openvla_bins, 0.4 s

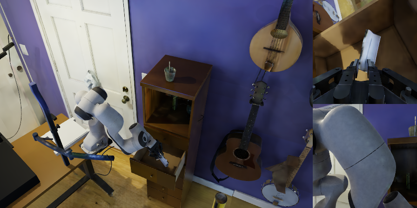R 31 371 1708, 57 69 45, -65 71 -27, 16. Camera 858, -1 -77 -64

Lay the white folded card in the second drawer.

123 153 151 126 130 143 18
